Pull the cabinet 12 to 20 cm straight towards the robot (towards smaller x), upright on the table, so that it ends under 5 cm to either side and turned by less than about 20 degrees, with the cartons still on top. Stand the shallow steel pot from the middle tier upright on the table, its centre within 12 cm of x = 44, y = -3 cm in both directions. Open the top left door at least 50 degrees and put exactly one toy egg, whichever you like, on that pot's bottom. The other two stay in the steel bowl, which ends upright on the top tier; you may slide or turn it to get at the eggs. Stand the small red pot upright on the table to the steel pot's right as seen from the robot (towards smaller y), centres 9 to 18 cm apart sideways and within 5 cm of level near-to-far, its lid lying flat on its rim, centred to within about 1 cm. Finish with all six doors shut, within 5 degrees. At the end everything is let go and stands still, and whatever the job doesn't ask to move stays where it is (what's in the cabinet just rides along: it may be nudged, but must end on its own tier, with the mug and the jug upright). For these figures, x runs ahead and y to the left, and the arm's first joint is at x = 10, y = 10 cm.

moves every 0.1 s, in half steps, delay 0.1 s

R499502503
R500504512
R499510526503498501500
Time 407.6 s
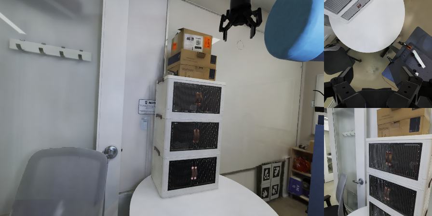C502 R572434388501600501594499465085

R499518545507496503500
R498528567509496504500
R498538585510494505500
R499548602513494506500
R499560618513492506500
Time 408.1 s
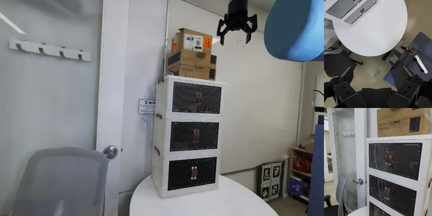C502 R572436396500600505594502466085

R500570631516490507500
R502580642519488507500
R503590651521488508500
R505600654523486507500
R507608657524486509500
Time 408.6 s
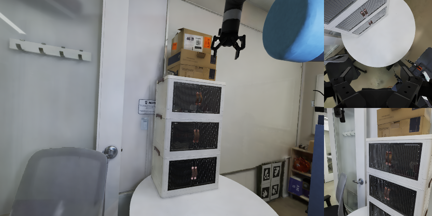C502 R572446417496599514596508472085

R507618657526484508500
R507626655527484507500
R509632649529482506500
R511638641531482505500
R512644631531480505500
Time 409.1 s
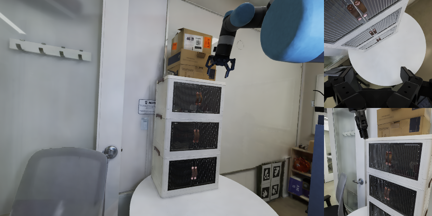C502 R573462441491596528597515481085

R512646619533480504500
R511648606533480504500
R511650592534480503500
R510648578535480500500
R510646562535480500500
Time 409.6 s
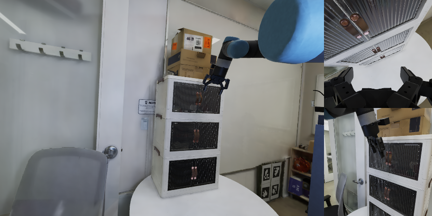C502 R574483460486589543598518495085

R507642547534480498500
R505636532536480497500
R503630517535480495500
R502624503534480494500
R499616491532480495500
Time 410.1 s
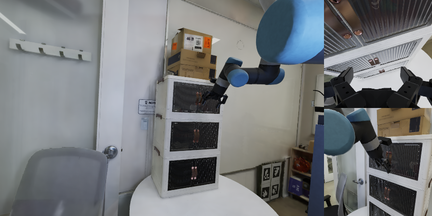C502 R576504468481579558598517508085

R497606480531482493500
R496598470531482493500
R494588464528484492500
R493580458528484492500
R491570454525486492500
